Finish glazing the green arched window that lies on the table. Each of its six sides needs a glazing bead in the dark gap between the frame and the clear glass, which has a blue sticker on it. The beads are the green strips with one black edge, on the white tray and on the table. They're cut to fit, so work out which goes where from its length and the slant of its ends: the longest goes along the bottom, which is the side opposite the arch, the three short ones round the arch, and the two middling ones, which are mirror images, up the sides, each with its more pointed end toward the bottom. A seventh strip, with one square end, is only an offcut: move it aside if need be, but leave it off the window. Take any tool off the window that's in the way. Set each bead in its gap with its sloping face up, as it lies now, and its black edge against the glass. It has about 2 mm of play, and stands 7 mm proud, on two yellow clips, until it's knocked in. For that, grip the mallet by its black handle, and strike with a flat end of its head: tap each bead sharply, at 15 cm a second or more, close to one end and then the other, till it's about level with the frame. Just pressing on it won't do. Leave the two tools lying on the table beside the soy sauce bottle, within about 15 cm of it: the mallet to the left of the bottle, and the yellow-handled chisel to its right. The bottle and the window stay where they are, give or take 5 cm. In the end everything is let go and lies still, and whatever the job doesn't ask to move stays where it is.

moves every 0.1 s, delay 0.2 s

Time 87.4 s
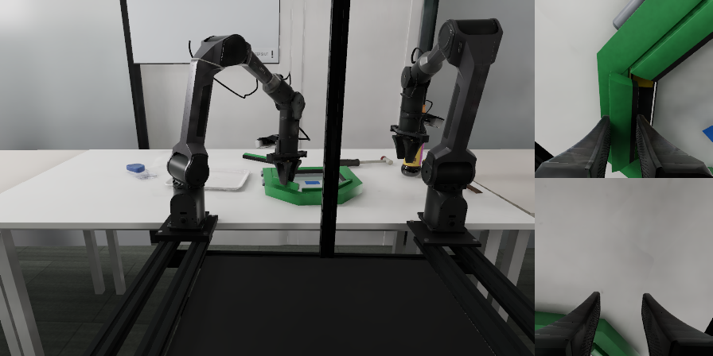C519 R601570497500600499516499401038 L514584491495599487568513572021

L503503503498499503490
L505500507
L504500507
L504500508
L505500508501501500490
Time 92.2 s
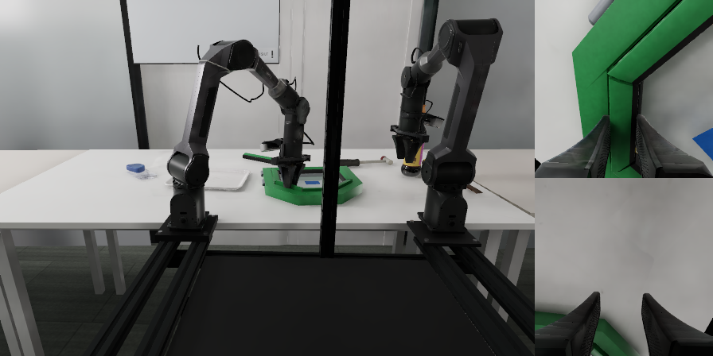C519 R601570497500600499516499401038 L517588493494599488567513573021

hold
hold
hold
hold
R493503518502500499500 L500499499500500500514
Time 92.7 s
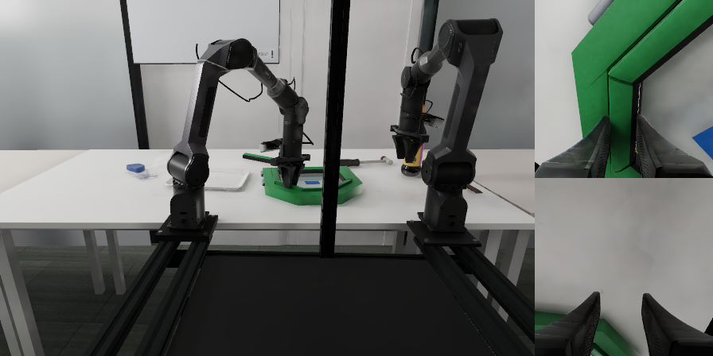C519 R601570497500600499516499401038 L517588493495599489568512573021

R486506537505500498500 L500499499500500500514
R479508560508500498500 L500499500500500500510
R477509575512501498500 L501498501
R477510581514500499500 L501484502501499498509
R477510583515500500500 L501470503501497497509
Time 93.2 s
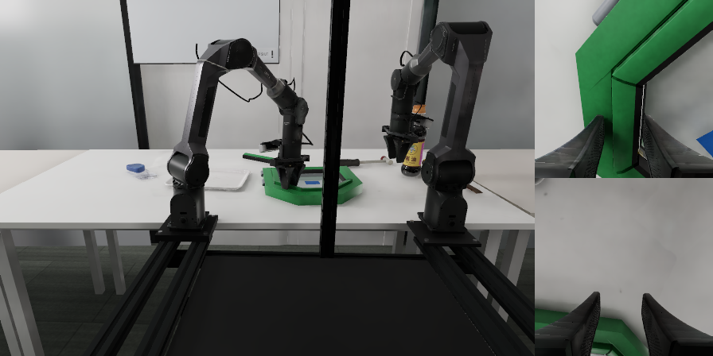C519 R596572510502600503517503401038 L516588493494599488568513573034

R479509583516499502500 L496453506502485486522
R481509584518499504500 L493441510503473476518
R484507583519498506500 L488438513505463468526
R486506582520497509500 L486439514506460465518
R490504570518496509500 L485441515509459464527
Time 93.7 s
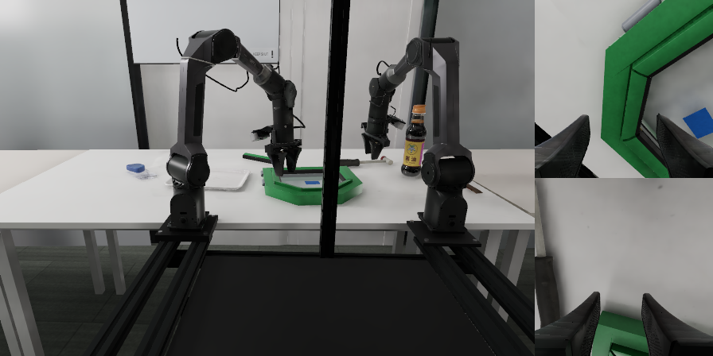C519 R589578543500597523518523404038 L511572492513598488552503586068

R495502559517497509500 L484441517511459464519
R498504538511498506500 L484448516512463468514
R500507523507499504500 L484454516513467472505
R500505512504500502500 L487463514511474479500
R501501508503500501500 L489469513510479484500
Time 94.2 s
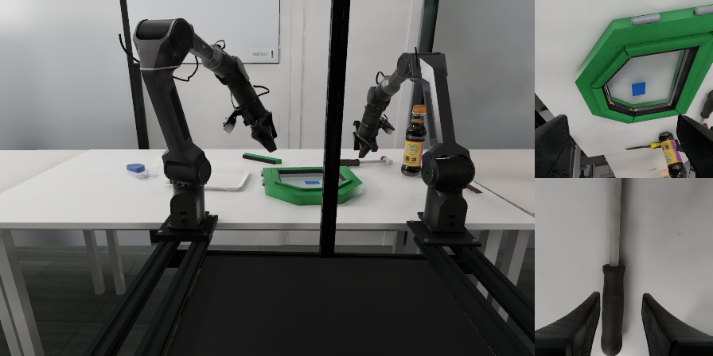C519 R586582562490592539519540410038 L504553495553583515498483599099

R501499506 L494479512507487490500
R501498505 L497485511506492494500
R502498505 L499489510505495496500
R502499505 L499490509504496497500
R502499505 L499490509504497497500
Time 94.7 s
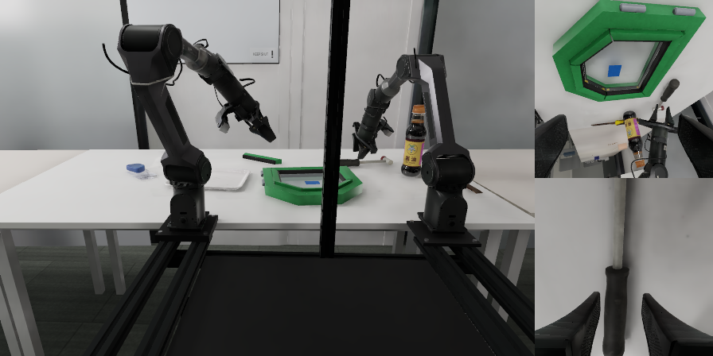C519 R586583563489591540519541411038 L501548496560575528480480596099

R501499504 L500490509504497498500
R500499502 L500491508504498498500
R500498502 L500493506503499499500
R500498501 L501494503
L501496502
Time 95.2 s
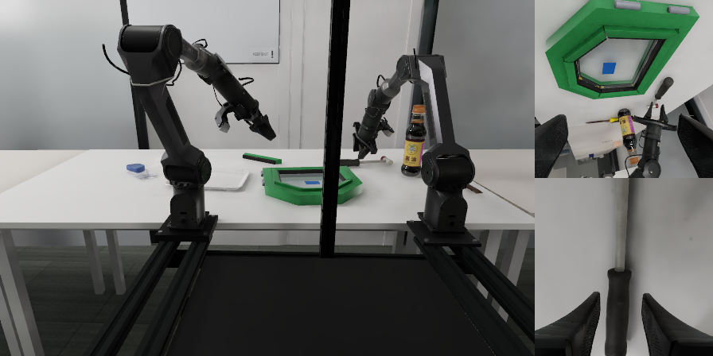C519 R586583564489591541519542411038 L501546498560573531477479595099

hold
hold
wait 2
R497508505
R494517510500501500500
R493524513
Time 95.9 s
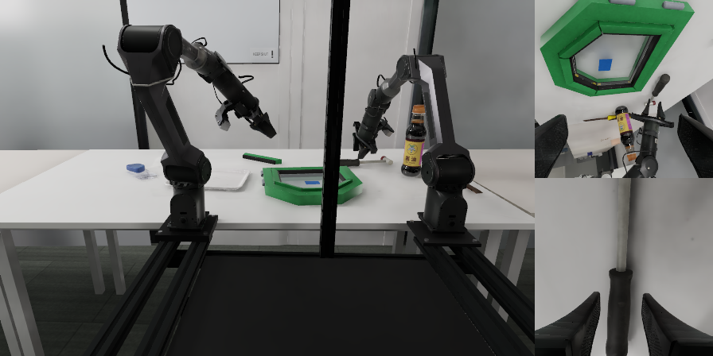C519 R586583564489590541519543412038 L501545499561573532477477595099

R492528512
R493523509
R494518507
R495509504
R496504502
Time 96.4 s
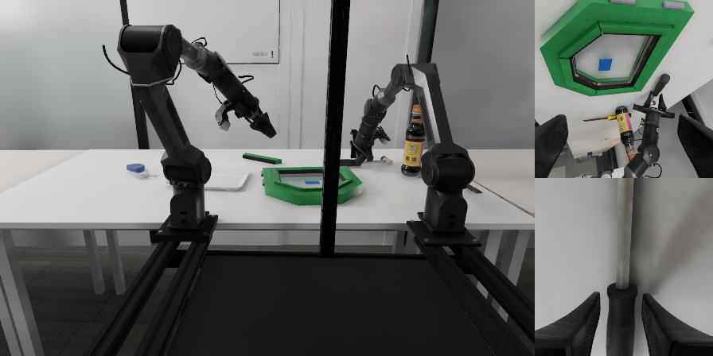C519 R585593569489591541518542411038 L501545499561573532477477595099

R497502501
R497501500
R497502499
R497502499
R497502499
R498502499
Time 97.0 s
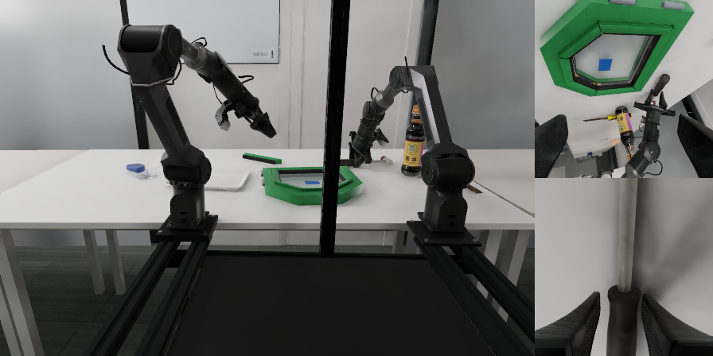C519 R584593569489590542517543411038 L501545499560573532477477595099

hold
hold
R500502500500500499472
R500503499500500499472
R500502500500500499472
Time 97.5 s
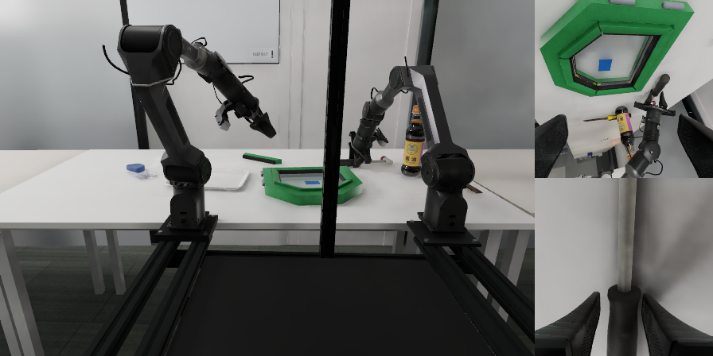C519 R584593569489590542517543411029 L501545499560573532477477595099

R500502499500500499472
R501502499500499499472
R501502499
R501502499
R500502499
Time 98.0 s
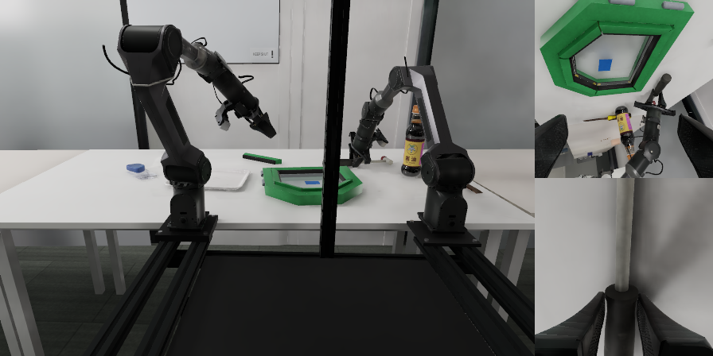C519 R584593569490590542516543411029 L501545499560573532477477595099

hold
R501490500
R501478500
R502462504505493494490
R502447510511487489490
R503436520520478482490
